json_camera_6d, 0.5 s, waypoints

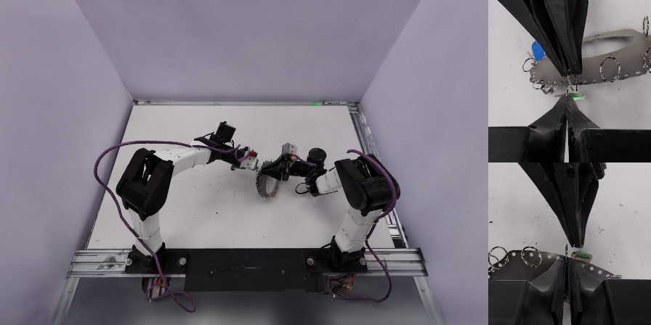R 79 30 865, -99 -10 12, 15 -84 52, 2. L 40 18 873, 86 36 36, -32 93 -17, 3. Camera 854, 0 -52 -86
{"right": {"position": [0.079, 0.030, 0.865], "rotation": [-0.049, -0.533, -0.845, 0.151, -0.840, 0.521], "gripper": 0.002}, "left": {"position": [0.040, 0.018, 0.873], "rotation": [0.394, -0.036, -0.919, -0.317, 0.933, -0.172], "gripper": 0.003}}

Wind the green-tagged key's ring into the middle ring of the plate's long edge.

{"right": {"position": [0.079, 0.030, 0.865], "rotation": [-0.049, -0.533, -0.845, 0.151, -0.840, 0.521], "gripper": 0.000}, "left": {"position": [0.041, 0.016, 0.871], "rotation": [0.391, -0.032, -0.920, -0.314, 0.935, -0.166], "gripper": 0.000}}
